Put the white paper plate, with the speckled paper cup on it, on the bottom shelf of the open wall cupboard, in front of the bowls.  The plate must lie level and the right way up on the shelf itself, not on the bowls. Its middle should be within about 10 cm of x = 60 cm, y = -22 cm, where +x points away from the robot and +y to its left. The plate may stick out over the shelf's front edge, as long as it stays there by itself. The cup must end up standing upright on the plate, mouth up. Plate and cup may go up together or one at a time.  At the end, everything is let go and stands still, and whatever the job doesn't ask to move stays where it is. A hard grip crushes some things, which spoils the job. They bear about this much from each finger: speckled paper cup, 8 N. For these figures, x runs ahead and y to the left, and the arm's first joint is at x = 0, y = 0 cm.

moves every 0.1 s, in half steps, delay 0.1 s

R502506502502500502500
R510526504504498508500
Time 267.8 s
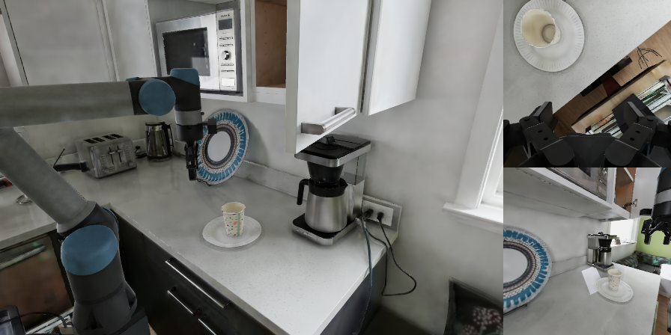C521 R454585456499600501511501401085

R522554511510494516500
R532582513517492524500
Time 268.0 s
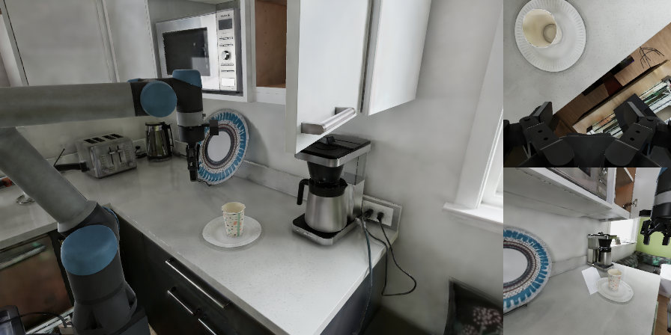C521 R455586457497600502511502401085

R538604515525490529500
R542620513533492531500
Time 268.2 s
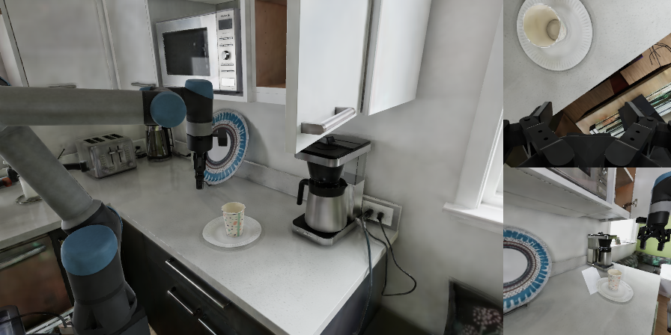C521 R459595458488599509514510402085

R544628511541492531500
R544630507549496527500
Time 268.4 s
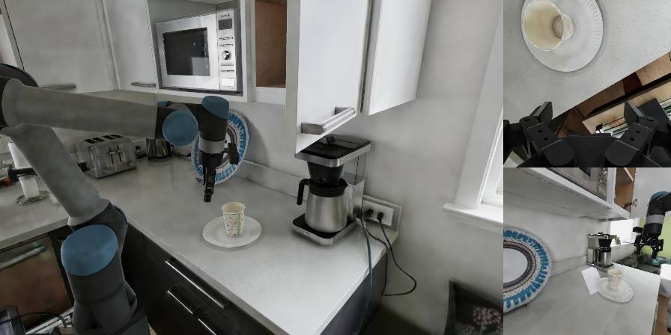C521 R463605460479596519515522404085

R544624503555498521500
R542616499560504516500
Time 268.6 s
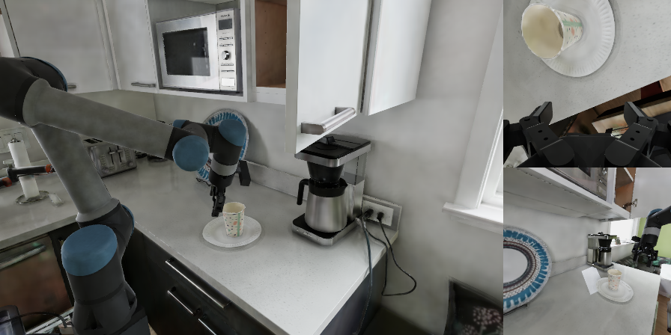C521 R467617460471590533514539409085

R540604495562508510500
R538590491560514502500
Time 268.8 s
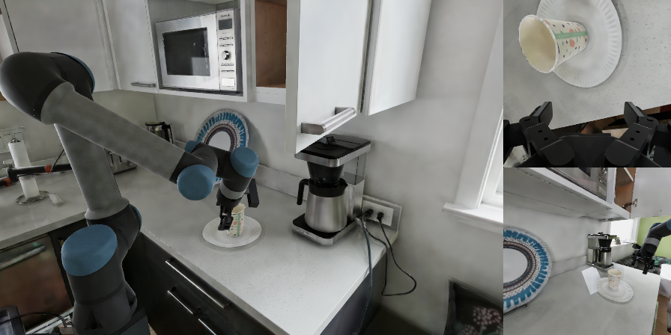C521 R471625460468583546512552415085

R536576489556518495500
R534560487550522491500
